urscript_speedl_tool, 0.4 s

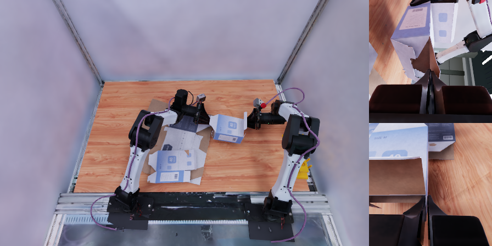R 283 882 550, -96 23 17, 20 13 97, 2. L 117 836 530, 97 9 -22, 9 -100 -2, 0. Camera 953, -2 85 53, 100 2 0

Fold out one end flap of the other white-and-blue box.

speedl(in_tool([-0.002, -0.002, -0.001, 0.00, -0.02, 0.00]), a=5) # right
rq_move(255) # right
speedl(in_tool([-0.003, -0.040, -0.080, 0.07, 0.07, -0.04]), a=5) # left
rq_move(255) # left
